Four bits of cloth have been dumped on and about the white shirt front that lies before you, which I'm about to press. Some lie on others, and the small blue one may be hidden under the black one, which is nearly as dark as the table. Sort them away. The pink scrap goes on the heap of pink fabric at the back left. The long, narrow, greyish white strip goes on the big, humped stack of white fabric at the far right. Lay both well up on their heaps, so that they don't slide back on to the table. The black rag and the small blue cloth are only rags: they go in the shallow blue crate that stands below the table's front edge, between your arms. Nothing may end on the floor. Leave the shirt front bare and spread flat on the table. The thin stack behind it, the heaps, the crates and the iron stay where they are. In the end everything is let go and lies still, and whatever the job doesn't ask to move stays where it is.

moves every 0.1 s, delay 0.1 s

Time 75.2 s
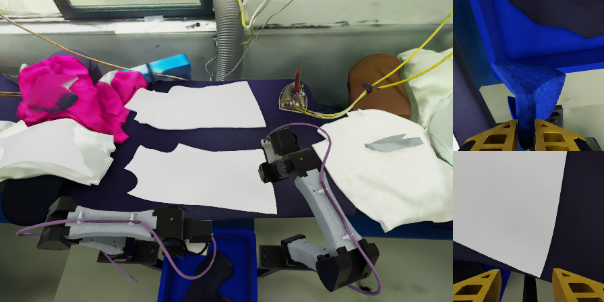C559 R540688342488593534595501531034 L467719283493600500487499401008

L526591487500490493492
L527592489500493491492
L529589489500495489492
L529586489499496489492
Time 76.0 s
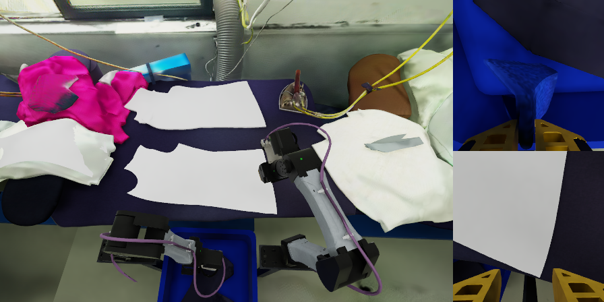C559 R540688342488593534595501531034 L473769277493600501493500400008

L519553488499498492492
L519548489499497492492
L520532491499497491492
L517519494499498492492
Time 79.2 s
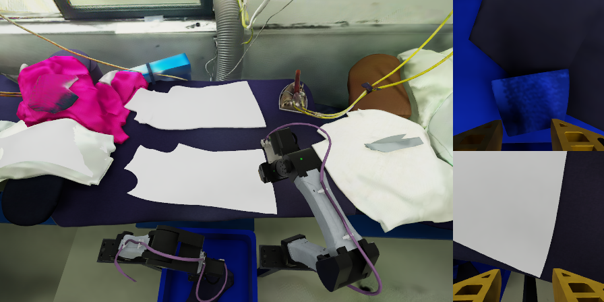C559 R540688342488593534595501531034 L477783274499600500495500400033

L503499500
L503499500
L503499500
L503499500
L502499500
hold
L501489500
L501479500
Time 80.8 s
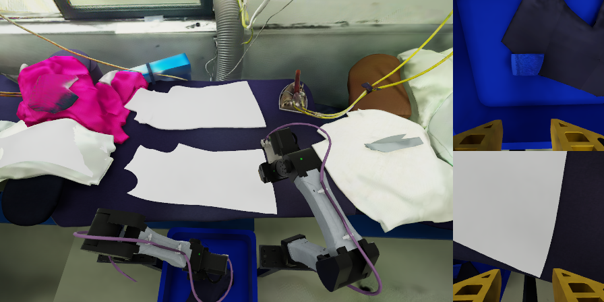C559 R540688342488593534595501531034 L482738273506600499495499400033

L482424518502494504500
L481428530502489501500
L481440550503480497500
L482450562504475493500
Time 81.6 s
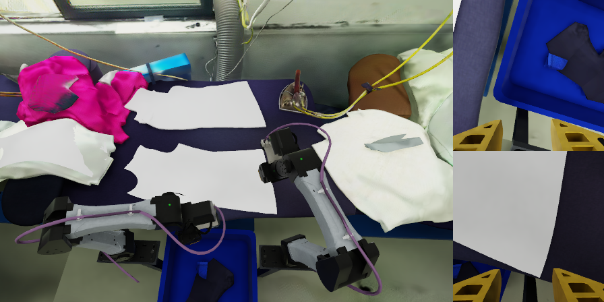C559 R540688342488593534595501531034 L476708302518598506538499408033

L505484530506491491500
L508487517505497493500
L509489509505501494500
L509489508505501494500
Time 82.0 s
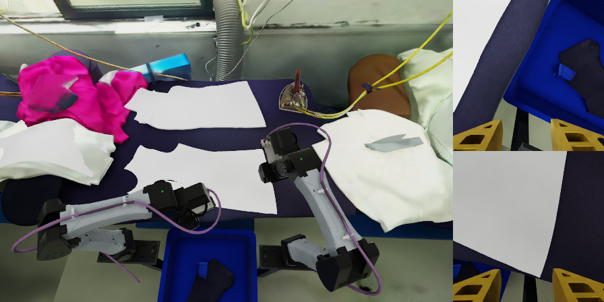C559 R540688342488593534595501531034 L475707307519598508546499411033

L509489508505501494500
L509489508505501494500
L508491507504501494500
L507493506504500495500
L506496505502500497500
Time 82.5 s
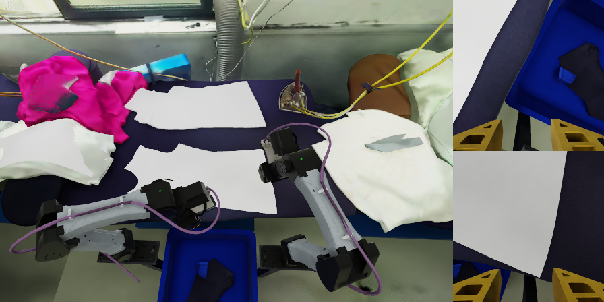C559 R540688342488593534595501531034 L476705308522597511545500411033

L504498503
L503500502
L501501501
hold
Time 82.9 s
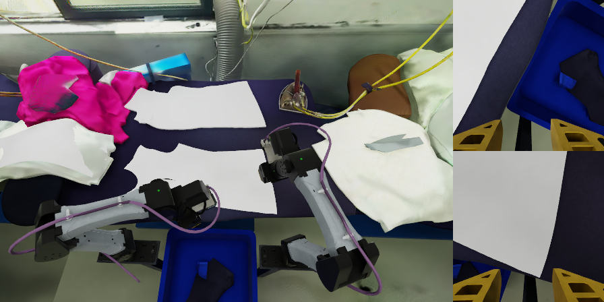C559 R540688342488593534595501531034 L477704309525596512545500411033

L500502499
L500502499
L500502499
L500502499
L500502499
L500502499
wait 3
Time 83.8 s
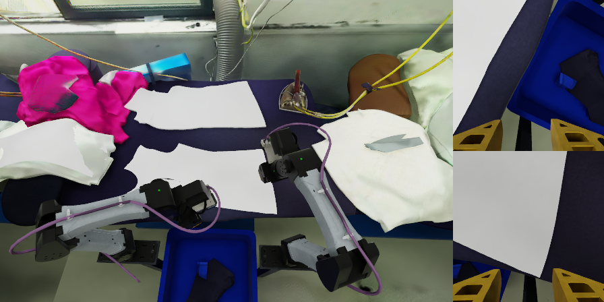C559 R540688342488593534595501531034 L477704309524596512545500411033

hold
hold
hold
hold
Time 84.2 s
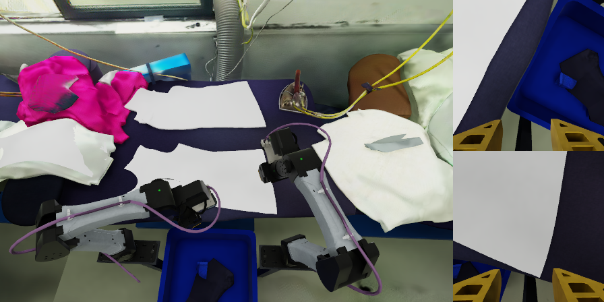C559 R540688342488593534595501531034 L477704309524596512545500411033

hold
hold
hold
hold
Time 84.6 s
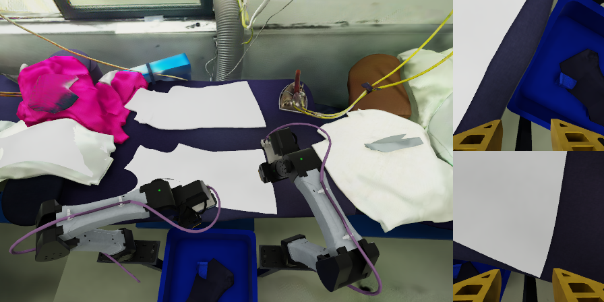C559 R540688342488593534595501531034 L477704309524596512545500411033

hold
hold
hold
hold
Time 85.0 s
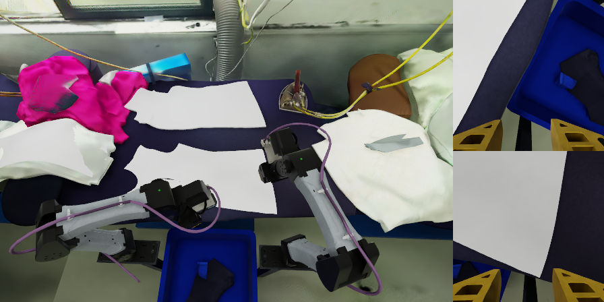C559 R540688342488593534595501531034 L477704309524596512545500411033

done
